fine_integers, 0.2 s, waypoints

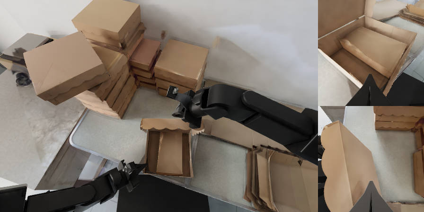R 436 -30 257, 16 57 -81, 96 -27 0, 0. L 297 81 83, 48 -77 -43, -85 -53 0, 0. Base. Camera 218 25 692, 50 0 -86, 0 -100 0
43609,-3031,25723,-21339,-16182,-6998,0,29719,8079,8292,20020,-11103,12644,0,0,0,0

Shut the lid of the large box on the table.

41876,-2918,25561,-21470,-16143,-7236,0,29815,8253,8037,20194,-11159,12624,0,0,0,0
